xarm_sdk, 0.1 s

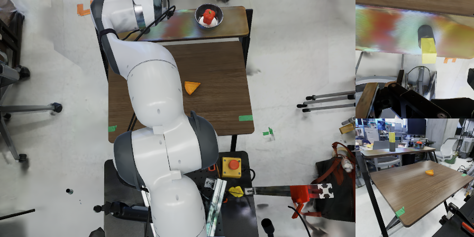R 822 132 313, 37 6 -93, -16 99 0, 89. Camera 159 16 1158, 28 0 -96, -3 -100 0
arm.set_servo_cartesian([822.0, 132.0, 312.9, -179.9, 22.0, -170.8])
arm.set_gripper_position(850)

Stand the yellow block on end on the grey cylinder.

arm.set_servo_cartesian([819.0, 131.7, 314.0, -180.1, 21.7, -170.9])
arm.set_gripper_position(848)
